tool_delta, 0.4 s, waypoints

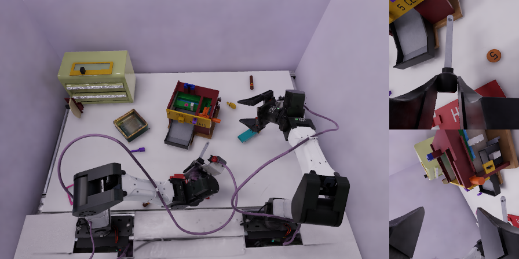R 188 735 518, -60 49 64, 20 86 -47, 75. L 22 871 361, 23 38 90, 79 46 -40, 27. Camera 958, 1 86 51, 100 -1 0

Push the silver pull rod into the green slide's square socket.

R501500500500500500499 L484429500520497514473
